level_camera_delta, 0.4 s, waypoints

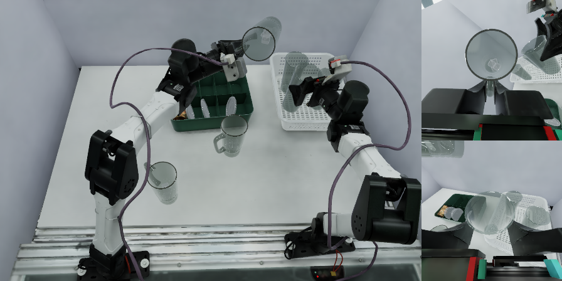R 288 674 635, -37 7 93, 93 9 37, 78. L 96 538 652, 90 -18 39, 36 81 -46, 13. Camera 928, 0 84 54, 100 -1 0

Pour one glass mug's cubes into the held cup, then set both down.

R442464469497474505497 L500500500500500500487
